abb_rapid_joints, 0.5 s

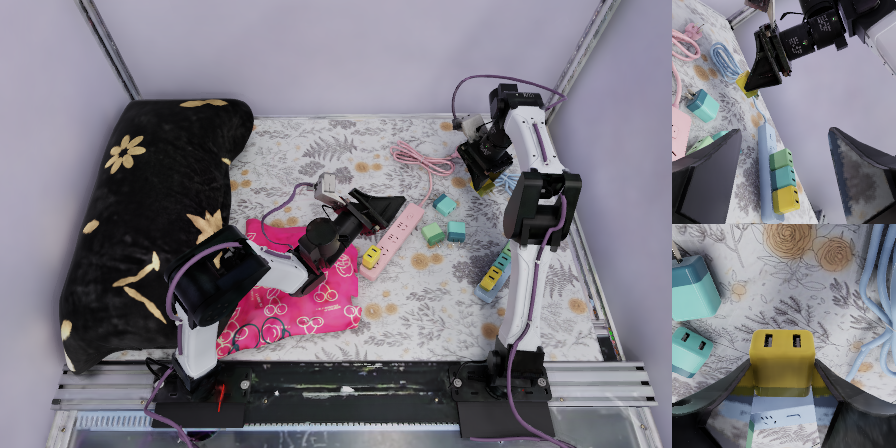R joints -4 139 130 -76 -8 -36, 467 -334 82, 12 13 -98, 54 -84 -4, 41. L joints -50 110 45 71 -10 -61, 334 -88 193, 77 -63 12, -39 -31 87, 69. Camera -178 19 964, 51 1 -86, 0 -100 -1
T_ROB_R: MoveAbsJ [-4.2,138.7,130.3,-75.6,-7.7,-35.7], vmax, fine, tool0;
T_ROB_R: g_MoveTo 41.0;
T_ROB_L: MoveAbsJ [-49.7,109.8,45.2,70.9,-10.4,-61.1], vmax, fine, tool0;
T_ROB_L: g_MoveTo 68.9;

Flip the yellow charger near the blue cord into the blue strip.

T_ROB_R: MoveAbsJ [7.4,113.7,104.1,-58.1,-4.6,34.7], vmax, fine, tool0;
T_ROB_R: g_MoveTo 26.5;
T_ROB_L: MoveAbsJ [-49.9,110.4,46.1,70.1,-11.4,-59.4], vmax, fine, tool0;
T_ROB_L: g_MoveTo 69.7;
